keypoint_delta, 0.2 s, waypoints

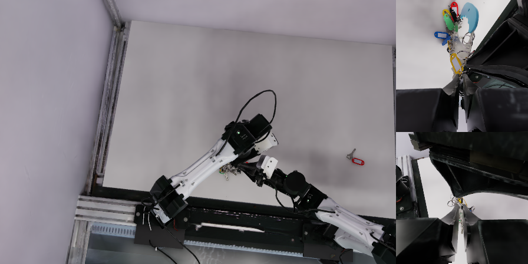R 142 1166 166, -88 13 46, 47 1 88, 1. L 116 1157 182, 19 98 -7, 40 -14 -91, 3. Camera 1369, 0 97 23, 100 0 0

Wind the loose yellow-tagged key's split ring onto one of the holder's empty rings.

R501507499501487504496487496 L499500493502501518505498510
